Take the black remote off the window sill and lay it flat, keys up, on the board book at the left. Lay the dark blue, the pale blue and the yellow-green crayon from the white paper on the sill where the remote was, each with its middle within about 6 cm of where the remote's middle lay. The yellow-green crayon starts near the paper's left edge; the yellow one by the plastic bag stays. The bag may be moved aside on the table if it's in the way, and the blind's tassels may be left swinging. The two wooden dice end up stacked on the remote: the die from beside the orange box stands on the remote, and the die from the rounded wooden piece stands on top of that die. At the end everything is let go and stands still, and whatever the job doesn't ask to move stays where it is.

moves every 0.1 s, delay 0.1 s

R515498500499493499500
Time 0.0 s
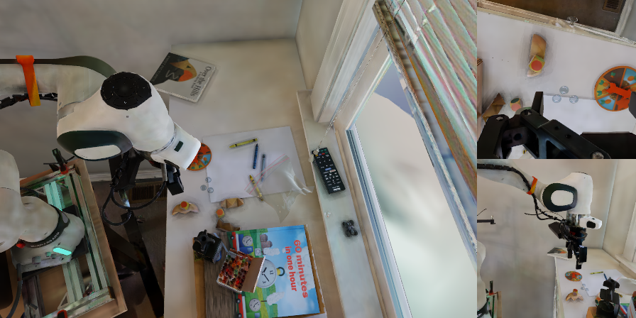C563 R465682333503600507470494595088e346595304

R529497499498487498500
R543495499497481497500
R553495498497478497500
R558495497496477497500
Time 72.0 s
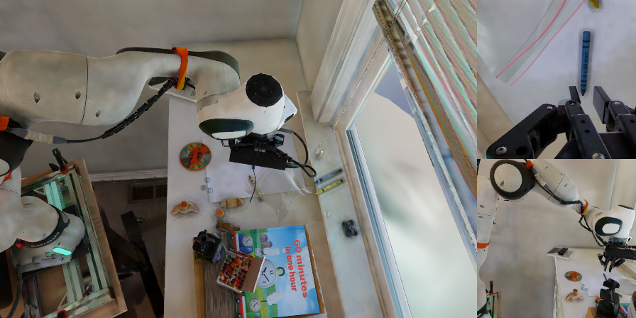C563 R518703365503598520402500518022e403605325

R495517494
R497517494
R498515495
R499514496
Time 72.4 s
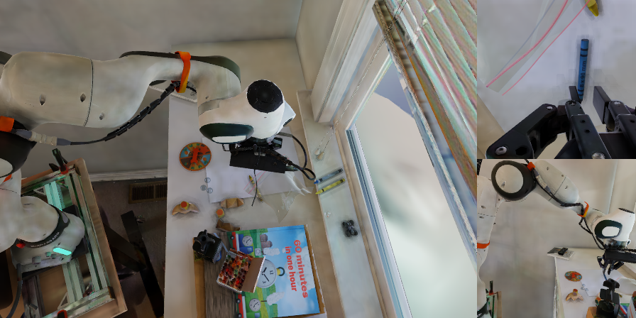C563 R517707364501598520401498515022e404606325

R500515496500500497500
R500515496
R500515496
R500513497
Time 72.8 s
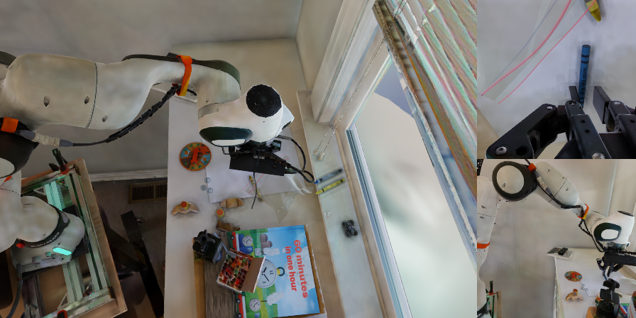C563 R517710363501598520401498514022e405606325

R500510497
R500507498
R501505498
R501504498
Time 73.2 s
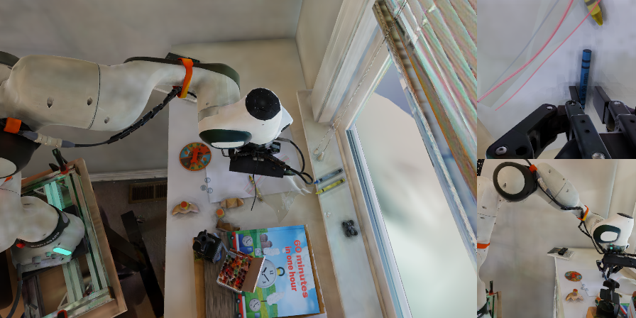C563 R516711363501598520401498514022e405606325

R501504498
R501504498
R500504498
R499502499
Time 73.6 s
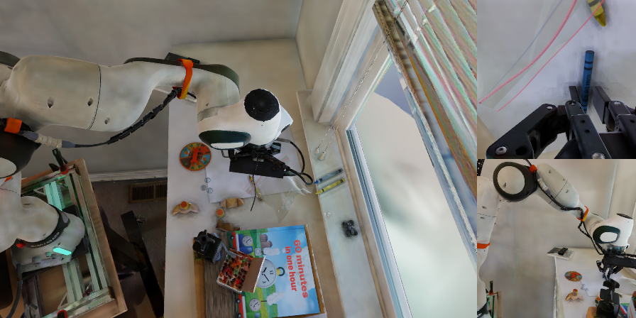C563 R517712363503598520401500515022e405606325

R498500499
R497500499
R497500499
R497500499
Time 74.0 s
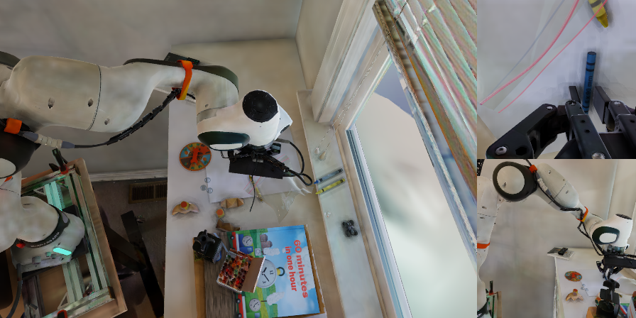C563 R517712363504598520401501515022e405606325

R497500499
R498500499
hold
hold
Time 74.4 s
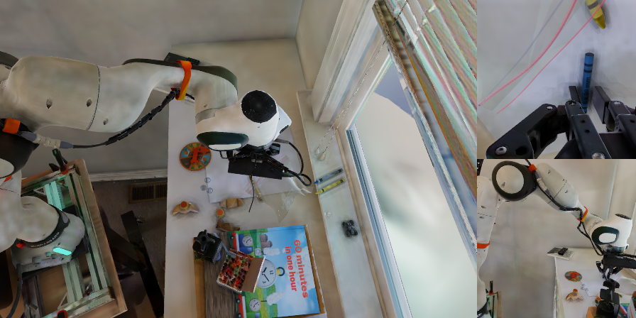C563 R517712363504598520401501515022e404606325

hold
hold
hold
R500500500500499501478
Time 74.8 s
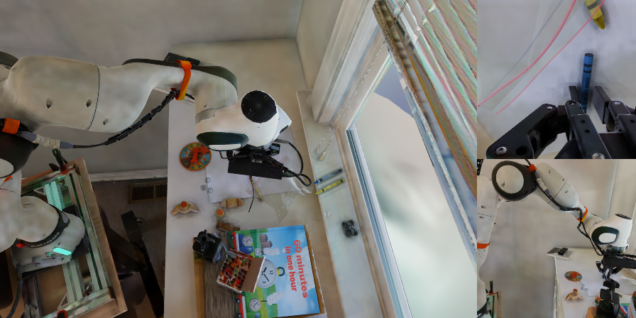C563 R517712363504598520401501515022e404606324

R500500500500499501478
R500500500500499501479
R500500500500500501490
R500500500500500501493
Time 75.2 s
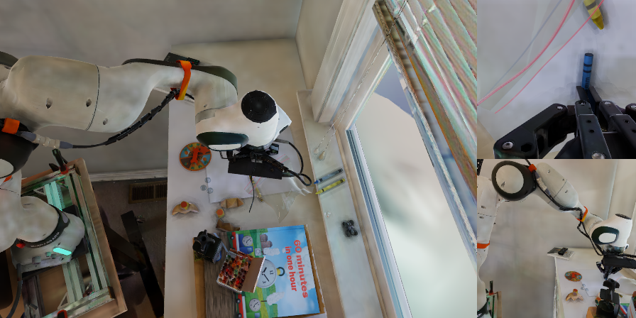C563 R517712363504598520401501515007e404606324

R500500500500500501493
R500500500500500501493
hold
hold
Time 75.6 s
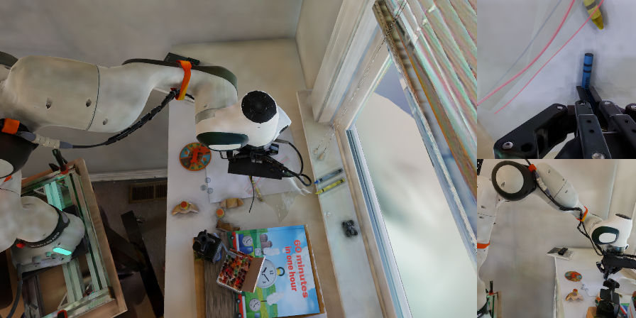C563 R516712363503598520401500515007e404606324

hold
hold
R502500501
R502500501
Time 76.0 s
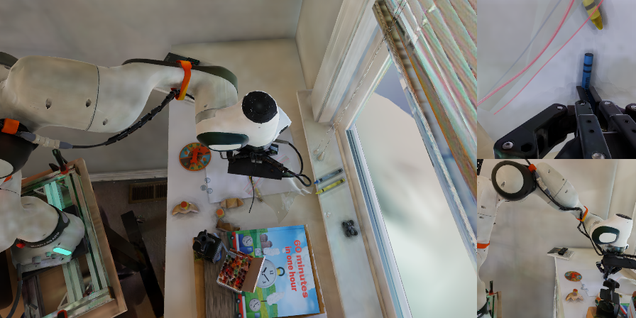C563 R516712362502598520401500514007e404606324

R502500501
R502500501
R502500501
R502500501
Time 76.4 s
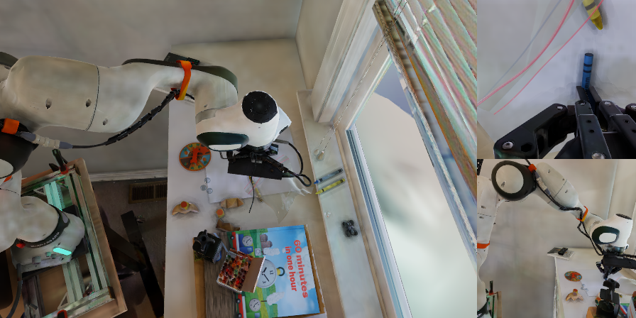C563 R516712362502598520401499514007e404606324

R502500501
R502500501
R502500501
hold
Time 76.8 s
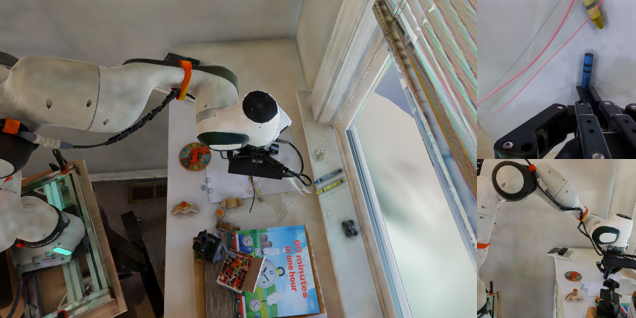C563 R516712363503598520401500514007e405606324

hold
hold
hold
hold
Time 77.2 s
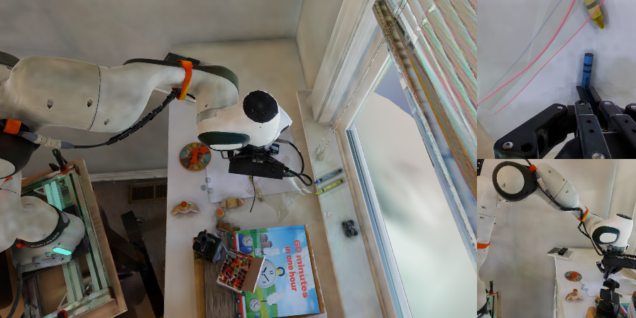C563 R517712363503598520401500514007e405606325

hold
hold
hold
hold
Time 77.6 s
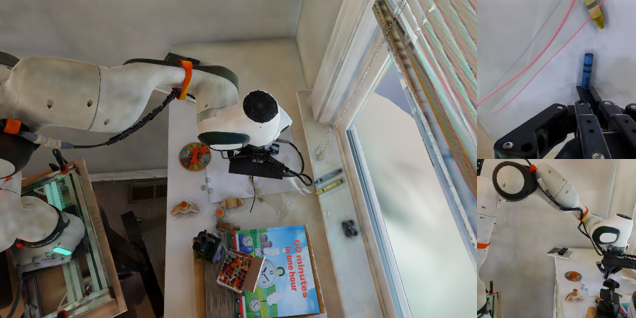C563 R517712363503598520401500514007e405606325

hold
hold
hold
hold
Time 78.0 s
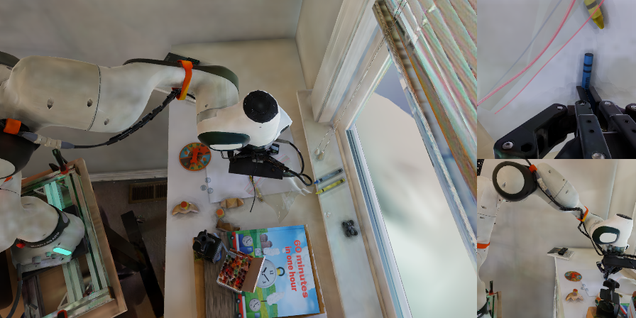C563 R517712363503598520401500514007e405606325

hold
hold
hold
hold
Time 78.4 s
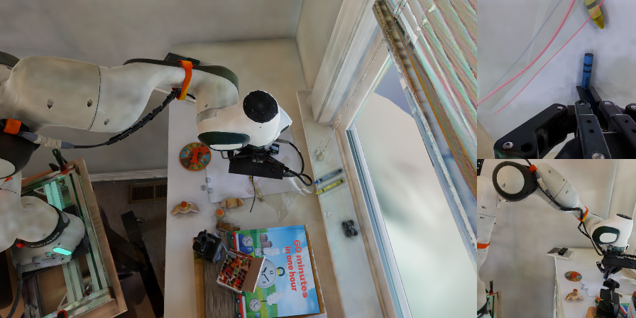C563 R517712363503598520401500514007e405606325

hold
hold
hold
hold
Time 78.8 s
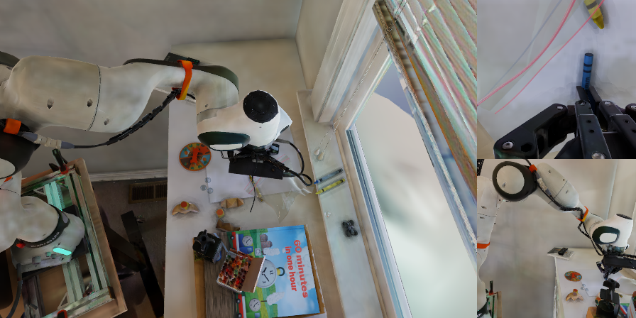C563 R517712363503598520401500514007e405606325

hold
hold
hold
hold
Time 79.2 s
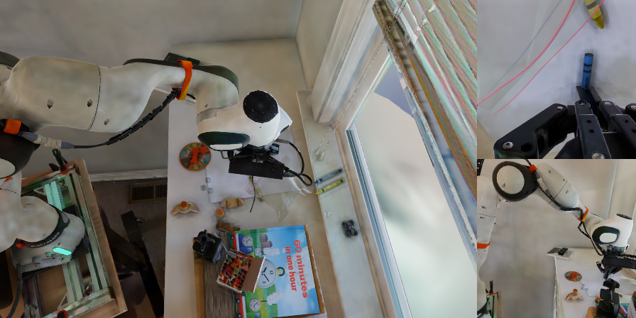C563 R517712363503598520401500514007e405606325

hold
hold
hold
hold
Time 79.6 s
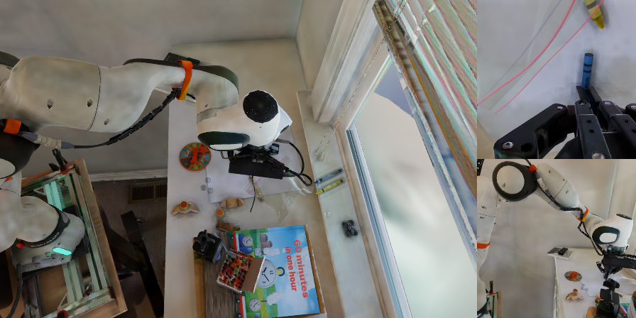C563 R517712363503598520401500514007e405606325

hold
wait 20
R500482500
R501464499
R506454495500504500493
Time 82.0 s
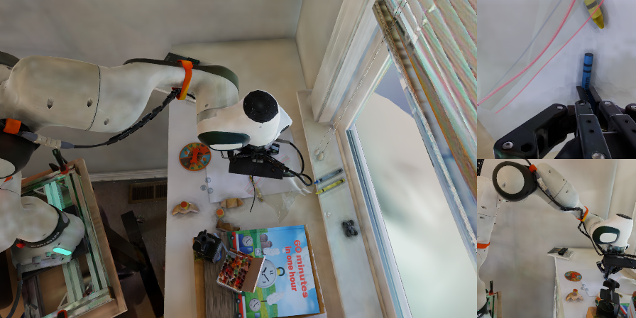C563 R517712363503598520401500515007e405606324

R509449490500508500493
R516456483500514501493
R521465478499519502493
R525473475499521503493
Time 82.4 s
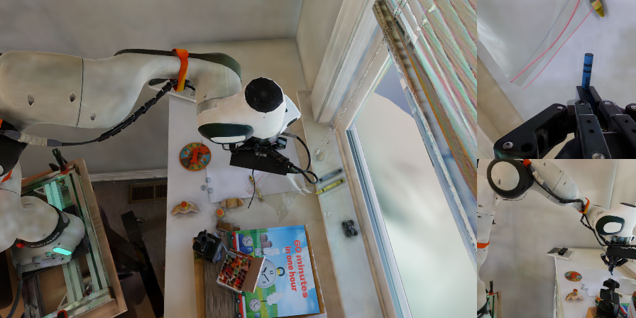C563 R522699361507597522403502525007e403605323

R528478474498522503493
R532481474498523503493
R535483475498523503493
R538485477498524503493
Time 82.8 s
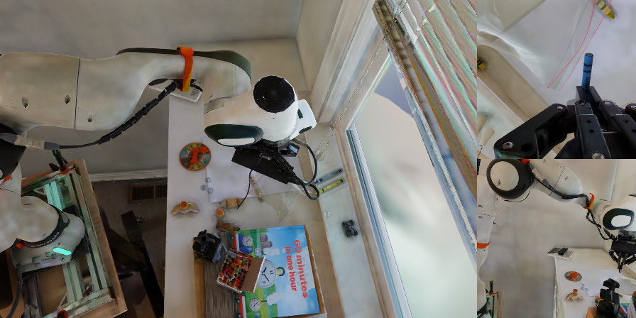C563 R530691354512597520412501547007e404606323

R540487478498524503493
R543491481498525503493
R546494484498525503493
R548498488498524503493
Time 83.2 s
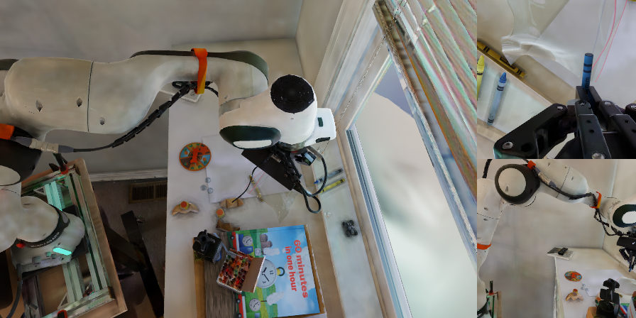C563 R540687348516597517426500568007e410610323

R549500490498523502493
R537502493498516502493
R533505494497515502493
R529506495497514503493
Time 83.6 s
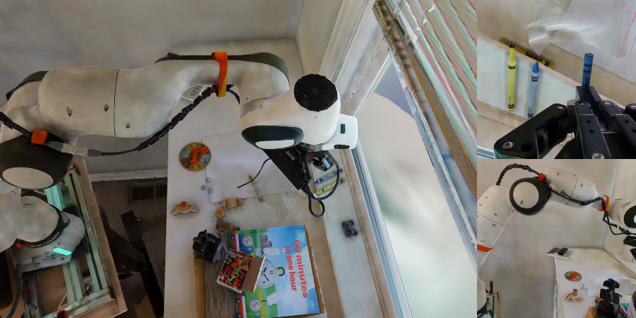C563 R552687346519597514443499582007e419618325

R528505495497514502493
R521504496497510502493
R516507496497505502493
R512509496497502502493
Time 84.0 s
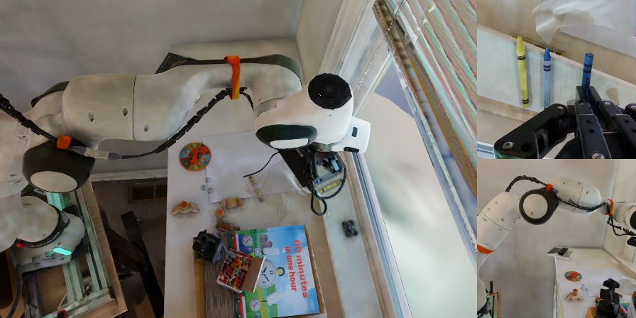C563 R559689345520597512453499588007e425625326

R509509496498501502493
R508509495498501502493
R507508495
R506508495
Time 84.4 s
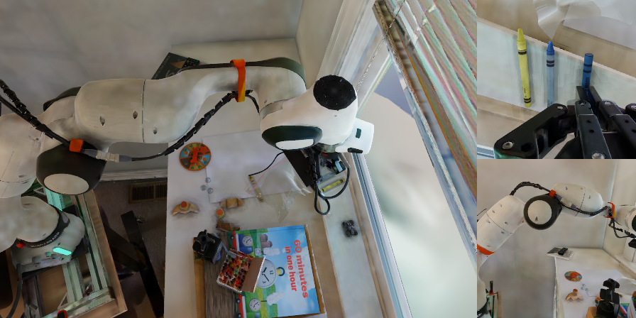C563 R562691346520597511455500589007e428629327

R506508495
R505506495
R503504495
R501502495
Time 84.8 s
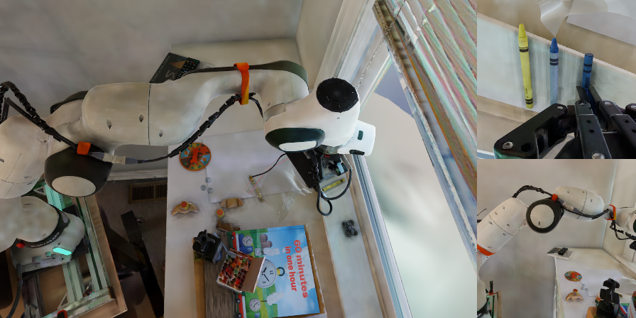C563 R564694346520597510455500589007e430632327

R500500495
R499500495
R499500495
R499500496
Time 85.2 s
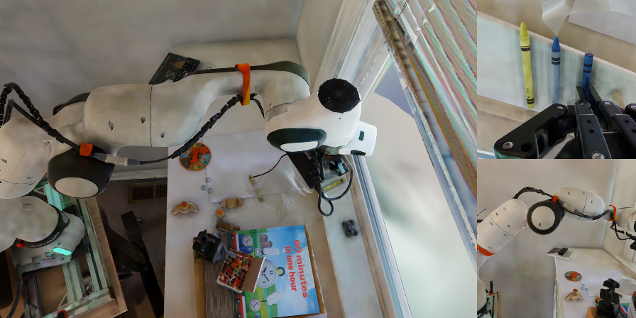C563 R564694345520597510455500589007e431633327

R500501497
hold
hold
hold
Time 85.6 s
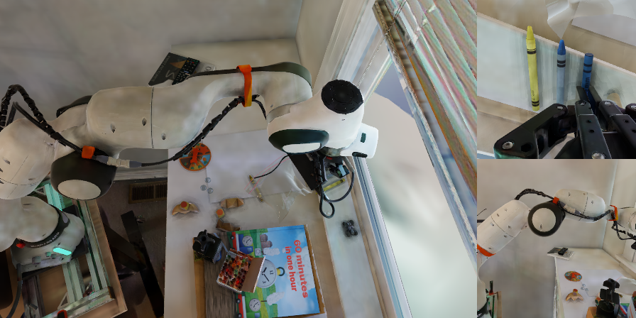C563 R564694344519598509455500589007e431635326

hold
hold
hold
hold
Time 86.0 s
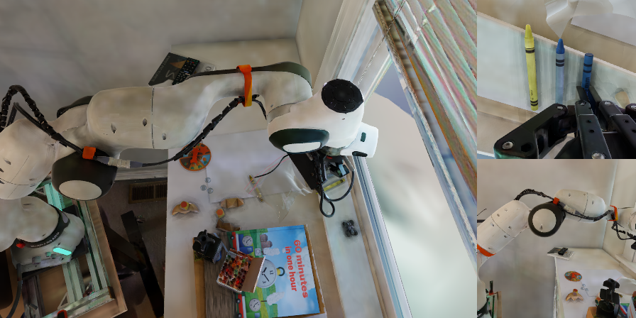C563 R564694344519598509455500589007e432635326

hold
hold
hold
hold
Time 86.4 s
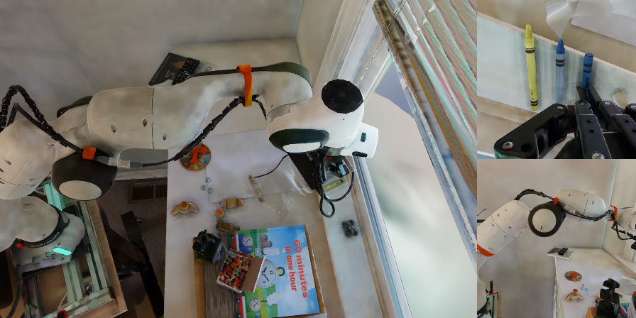C563 R564694344519598509455500589007e432635326

hold
hold
hold
hold
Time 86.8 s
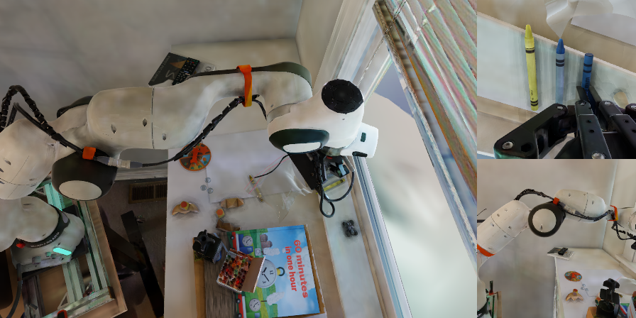C563 R564694344519598509455500589007e432635326

hold
hold
hold
hold
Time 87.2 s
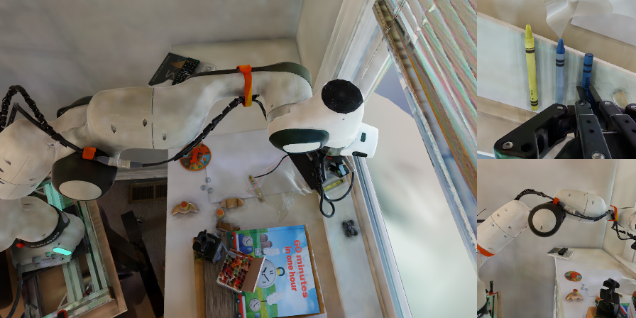C563 R564694344519598509455500589007e432635326

hold
hold
hold
hold
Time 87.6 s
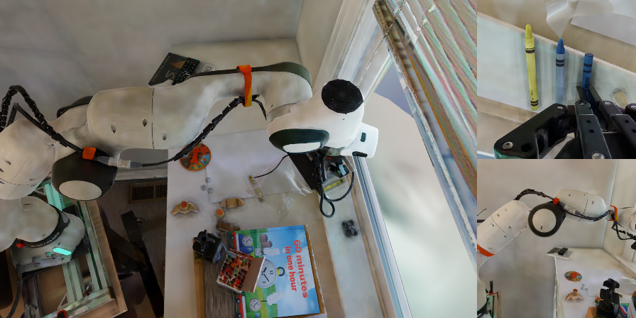C563 R564694344519598509455500589007e432635326

hold
hold
hold
hold
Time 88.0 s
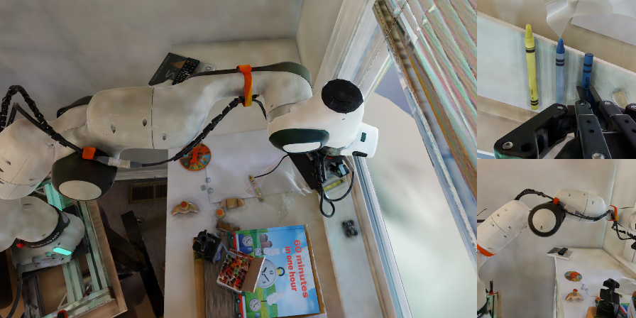C563 R564694344519598509455500589007e432635326

hold
hold
hold
hold
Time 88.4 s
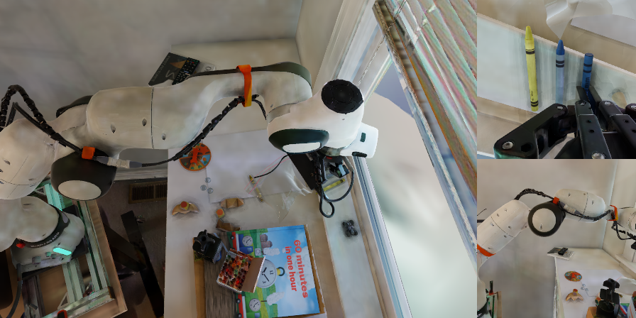C563 R564694344518598509455500589007e431635326

hold
hold
hold
hold
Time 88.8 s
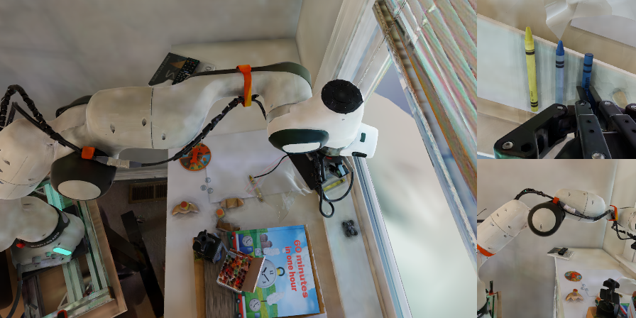C563 R564694344518598510455500589007e431634326

hold
hold
hold
hold
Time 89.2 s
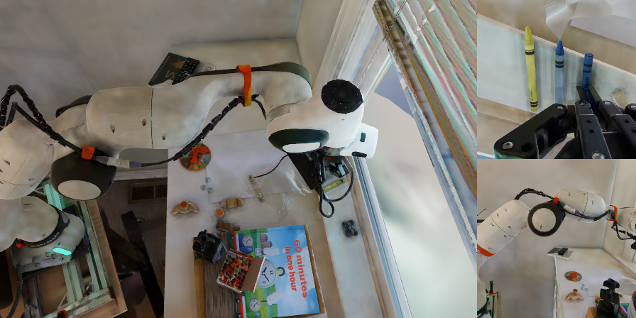C563 R564694344518598510455500589007e431634326

hold
hold
hold
hold
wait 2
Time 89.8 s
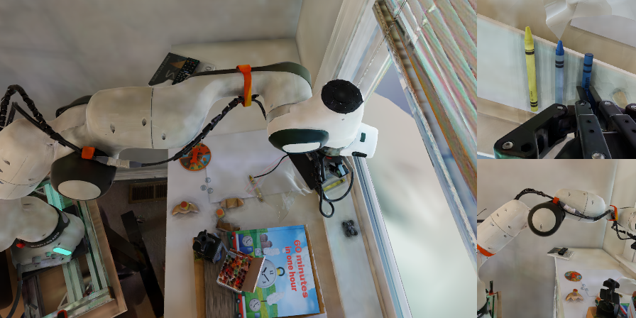C563 R564694344518598510455500589007e431634326

hold
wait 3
R500500500500500500514
R500500500500500500510
R500500500500500500510
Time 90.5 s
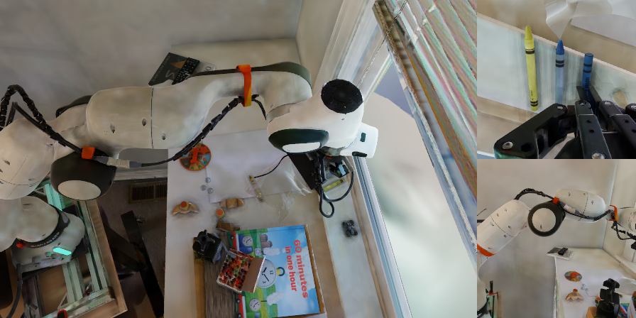C563 R564694344519598510455500589011e431634326

hold
hold
hold
hold
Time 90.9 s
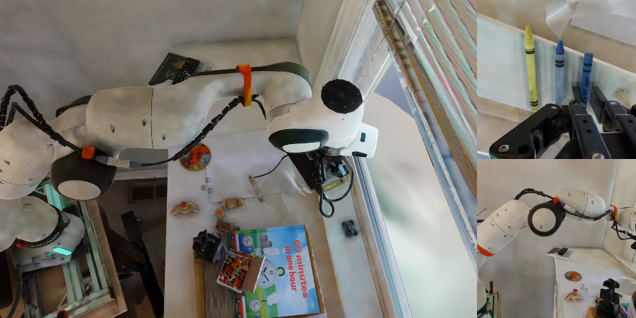C563 R564694344519598510455500589016e431634326

hold
hold
hold
hold
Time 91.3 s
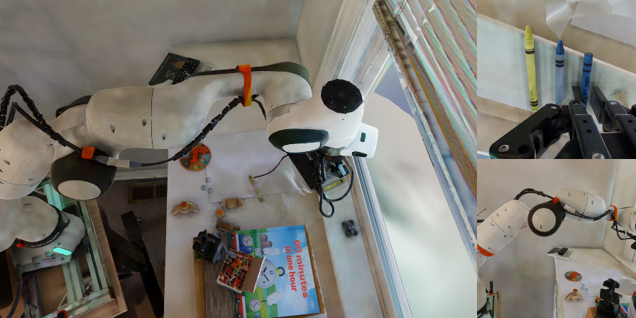C563 R564694344519598510455500589016e431634326

R494490500
R487479500500501500500
R476477501500509500500
R466478500500517501500
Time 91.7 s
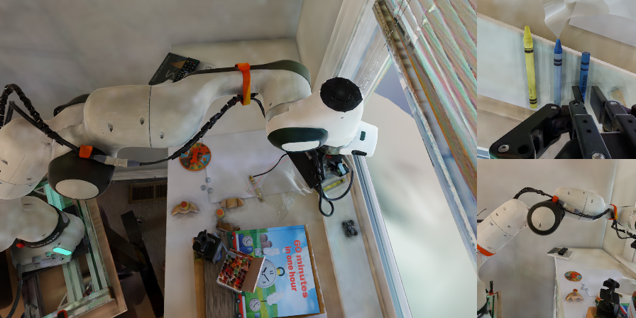C563 R563692345519598510455500590016e430632326

R457484500500524501500
R450490500500527502500
R447495498500528502500
R445497495500528502500
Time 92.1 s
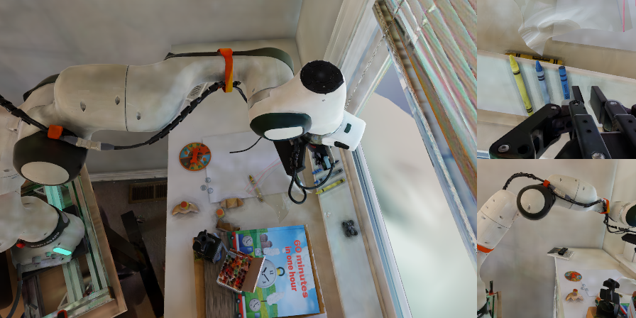C563 R554686346521598506474500597016e421621328

R446499492500529501500
R447499490501529501500
R449500488501529501507
R450500487501529500507
